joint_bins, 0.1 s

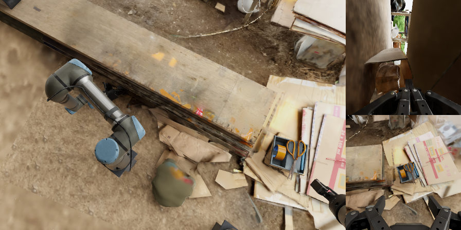R joints -72 -53 -111 -78 84 15, 369 -426 717, 49 2 -87, 1 -100 -1, 88. L joints -9 -170 -88 -120 23 107, 434 680 91, 86 -49 13, -12 6 99, 1. Camera 51 23 1545, 25 18 -95, 59 -81 0

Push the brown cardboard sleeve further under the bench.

128 128 128 128 128 128 255 127 128 128 127 127 129 1
